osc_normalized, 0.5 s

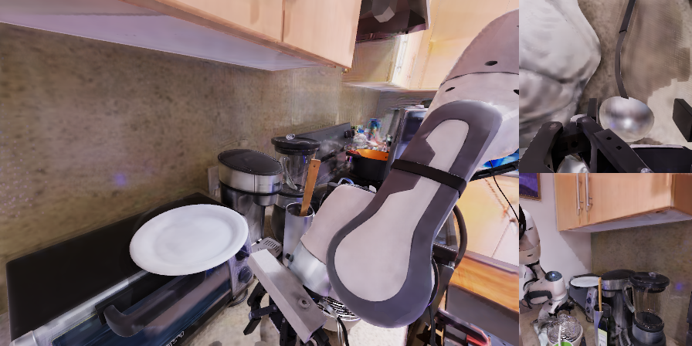R 474 301 51, 22 47 -85, 96 -23 12, 70. Camera 318 493 486, 62 -71 -34, -75 -66 2

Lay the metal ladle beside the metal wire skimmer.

[-0.058, -0.052, 0.479, 0.010, 0.006, -0.002, -0.67]
